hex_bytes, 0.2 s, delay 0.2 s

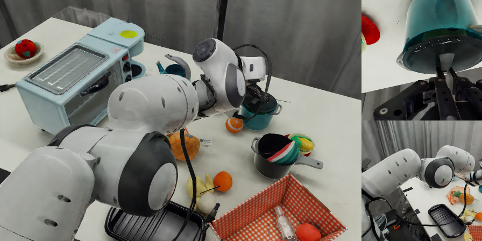R 260 677 783, 60 72 35, -51 1 86, 11. Camera 790, 0 71 70, 100 0 0

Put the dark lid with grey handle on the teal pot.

8017FC805800800800FF4
